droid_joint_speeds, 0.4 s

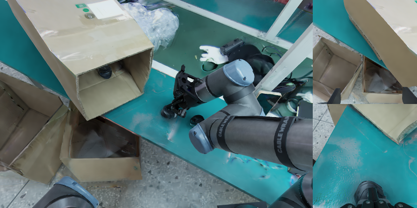R joints -61 -104 -138 -5 113 -43, 427 -103 54, 13 52 -85, 97 -24 0, 2. L joints -44 -54 -110 -85 71 42, 376 378 433, 49 2 -87, 0 -100 -3, 88. Camera 77 9 756, 46 -8 -88, -8 -100 4

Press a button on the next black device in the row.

[0.00, -0.03, 0.00, 0.03, 0.00, 0.00, 0.97, 0.00, 0.00, 0.00, 0.00, 0.00, 0.00, 0.00]
